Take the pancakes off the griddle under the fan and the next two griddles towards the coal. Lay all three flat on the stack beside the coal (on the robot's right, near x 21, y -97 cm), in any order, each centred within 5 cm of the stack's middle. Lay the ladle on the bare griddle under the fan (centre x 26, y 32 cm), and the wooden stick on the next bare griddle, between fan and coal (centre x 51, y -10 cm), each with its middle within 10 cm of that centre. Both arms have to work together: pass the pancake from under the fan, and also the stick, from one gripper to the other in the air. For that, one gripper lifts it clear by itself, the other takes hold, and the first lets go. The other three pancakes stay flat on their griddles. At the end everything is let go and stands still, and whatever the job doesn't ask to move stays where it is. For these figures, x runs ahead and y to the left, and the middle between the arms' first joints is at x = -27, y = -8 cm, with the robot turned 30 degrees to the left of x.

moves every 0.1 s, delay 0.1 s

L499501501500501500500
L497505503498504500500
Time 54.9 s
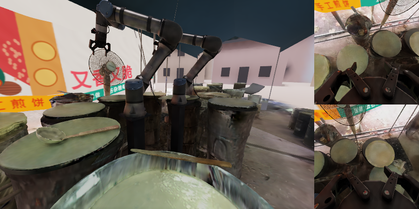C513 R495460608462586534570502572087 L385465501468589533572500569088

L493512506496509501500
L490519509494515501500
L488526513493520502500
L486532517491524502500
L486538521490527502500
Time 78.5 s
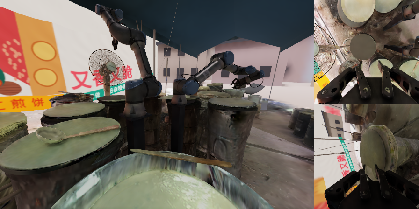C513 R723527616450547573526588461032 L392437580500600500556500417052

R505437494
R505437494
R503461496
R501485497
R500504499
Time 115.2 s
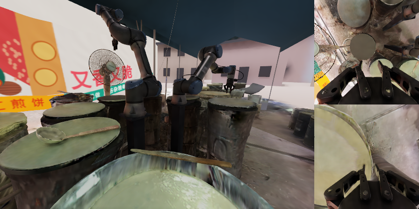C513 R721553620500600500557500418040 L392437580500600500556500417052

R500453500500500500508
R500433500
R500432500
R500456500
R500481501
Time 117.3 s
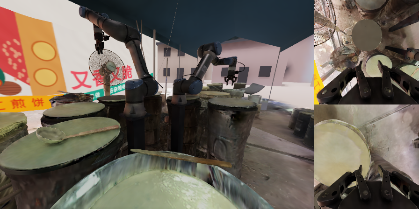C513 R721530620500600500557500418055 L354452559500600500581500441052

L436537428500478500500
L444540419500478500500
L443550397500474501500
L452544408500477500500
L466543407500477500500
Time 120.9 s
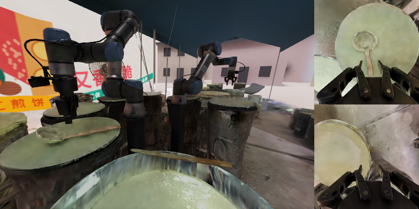C513 R721530620500600500557500418055 L417548363500600500468500595052

L525509503500489500500
L510504501500495500500
L502501500
hold
hold
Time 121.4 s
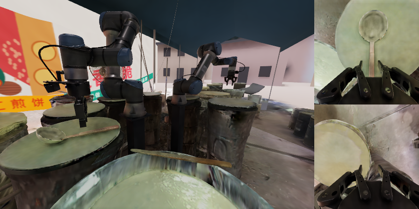C513 R721530620500600500557500418055 L426551363500600500455500590052

hold
L497512501
L491534503500502500500
L489542505500503500500
L493527504
L498507502
hold
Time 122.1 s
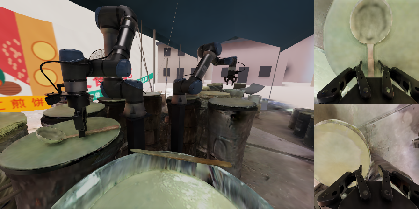C513 R721530620500600500557500418055 L423563365500600500458500591052

hold
hold
L500500500500500500460
L500500500500500500460
L500500500500500500460
L500500500500500500466
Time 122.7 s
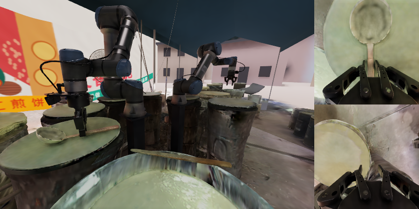C513 R721530620500600500557500418055 L423563365500600500458500591022

L500500500500500500478
L500500500500500500478
L500479500500500500478
L500457500
L500441498
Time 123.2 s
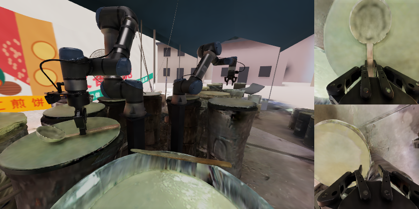C513 R721530620500600500557500418055 L423556365500600500458500591022

L500442499
L500443499
L500442499
L500443499
L500442499
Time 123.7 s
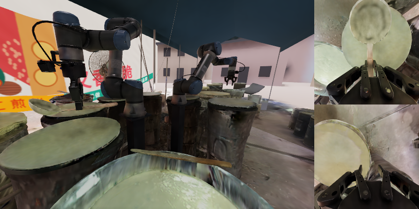C513 R721530620500600500557500418055 L423532365500600500458500591022

L500464500
L500484500
hold
hold
L499500499
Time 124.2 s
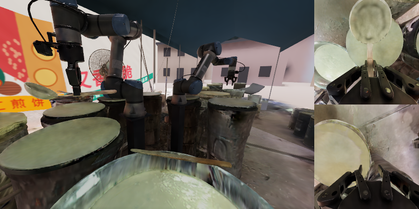C513 R721530620500600500557500418055 L423520365500600500458500591022

L493500500500502499490
L485499500500505499490
L476498502500508500490
L469498503500510500490
L460499506500512500490
L452499509500515500490
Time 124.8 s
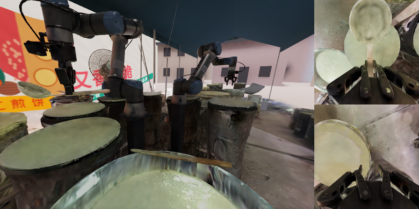C513 R721530620500600500557500418055 L412520366500600500470500595022

L445500514500517500490
L438500520500519500490
L433501527500520500490
L429502535500521500490
L425503545500522500490
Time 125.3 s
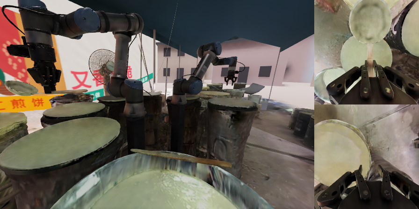C513 R721530620500600500557500418055 L386520375500600500496500600022

L422505556500524500490
L422506567500525500490
L425508578500526500490
L428509589500526500490
L434511600500527500490
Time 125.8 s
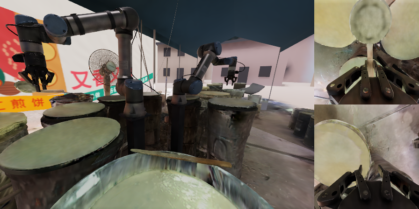C513 R721530620500600500557500418055 L351522404500600500535500594022

L442513611500528500490
L452515621500528500490
L463517629500527500490
L475518635500527500490
L488520638500527500490
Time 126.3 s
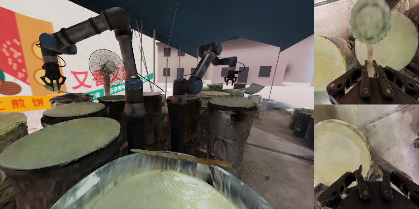C513 R721530620500600500557500418055 L326529464500600500575500566022

L502520639500527500490
L515521637500526500490
L527522633500525500490
L538523628500523500490
L548523620500522499490
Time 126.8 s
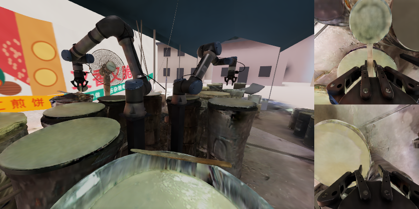C513 R721530620500600500557500418055 L333539527500600500595500531022

L555522611500521499490
L559521600500520500490
L560520589500518500490
L559518577500516500490
L556516564500514500490
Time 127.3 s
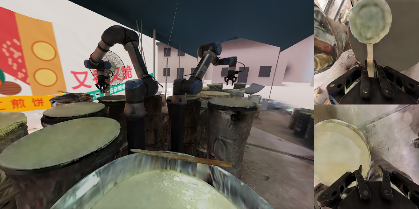C513 R721530620500600500557500418055 L360548573500600500600500500022

L551514552500512500490
L542512540500509500490
L530509529500506500490
L518506517500504500490
L507503507
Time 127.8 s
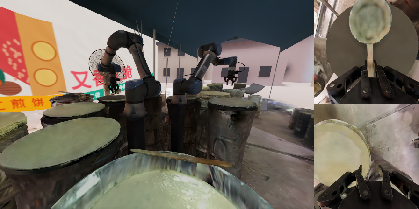C513 R721530620500600500557500418055 L377553590500600500599500487022

L502502502
hold
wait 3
L499508500
L499522500
L500528499
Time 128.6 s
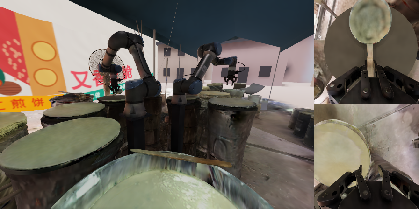C513 R721530620500600500557500418055 L378555591500600500599500485022

L501519499
L500506499
hold
hold
hold
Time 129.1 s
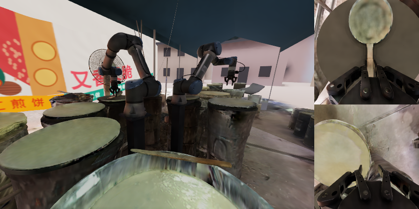C513 R721530620500600500557500418055 L378561591500600500599500485022

hold
L500500499500500500533
L500500500500500500533
L500500500500500500533
L500499501500500500524
L500476500500500500512
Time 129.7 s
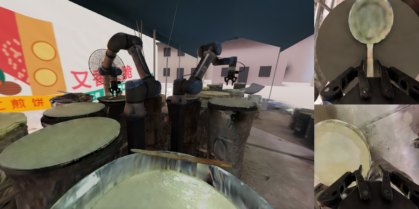C513 R721530620500600500557500418055 L378561591500600500599500485049

L500452500
L500434501
L500434501
L500458501
L500481501
